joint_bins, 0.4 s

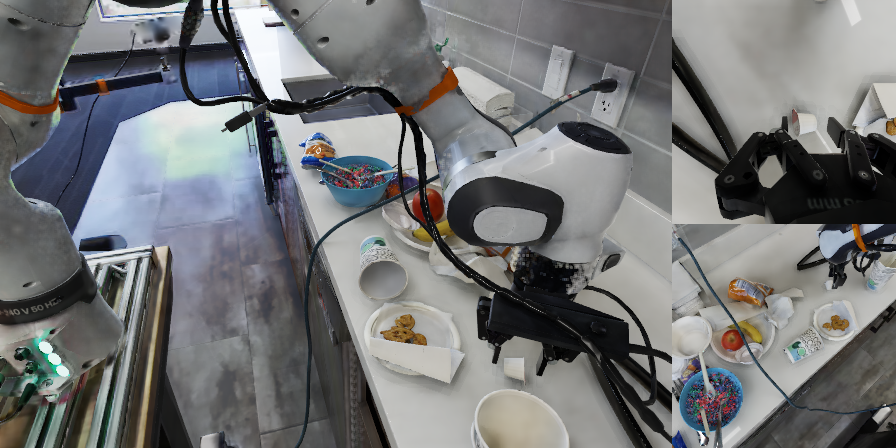R joints -14 41 -3 -100 4 142 -76, 627 -192 41, -1 1 -100, -83 56 1, 57. Camera 299 -532 564, 17 81 -56, 97 -23 -3

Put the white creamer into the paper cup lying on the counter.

128 132 128 129 128 131 128 162
